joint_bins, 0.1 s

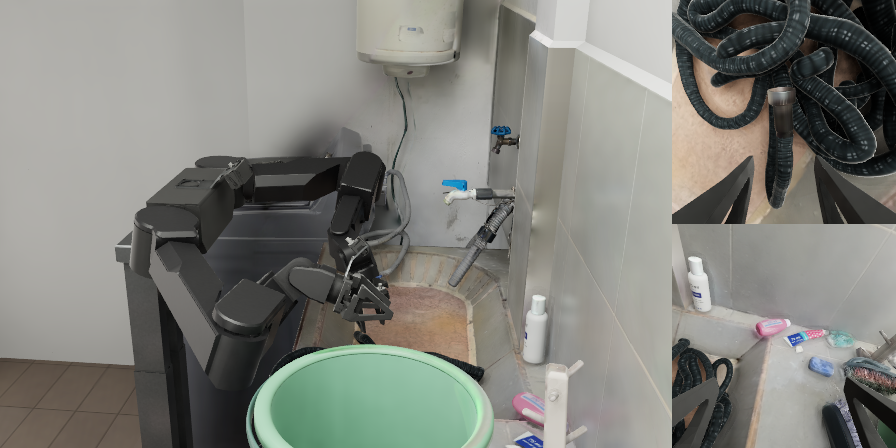R joints -79 55 99 -139 -30 -77 61, 539 -227 225, 94 -1 -34, 9 -96 27, 99. L joints 88 -22 -109 117 79 42 -64, 498 30 55, 27 -8 -96, -81 -56 -18, 46. Torso joints 32. Base. Camera 597 -1442 834, -12 93 -34, 99 12 0

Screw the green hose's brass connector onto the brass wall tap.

128 128 128 128 128 128 128 252 127 130 128 127 128 129 128 119 128 128 128 128
